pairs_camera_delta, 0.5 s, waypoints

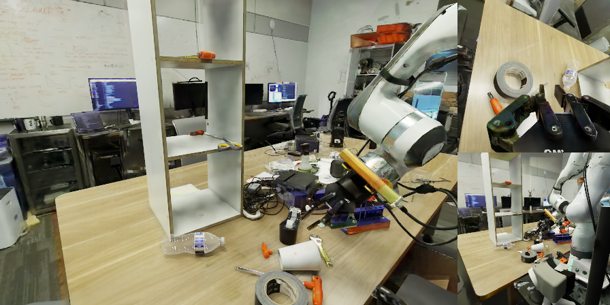R 197 170 569, -76 63 12, -48 -68 55, 20. Camera 536, 0 -96 -28

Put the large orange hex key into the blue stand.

position x=+13 y=+68 z=+19 rotation rx=-11.7 ry=+35.1 rz=+10.7 grip=+1
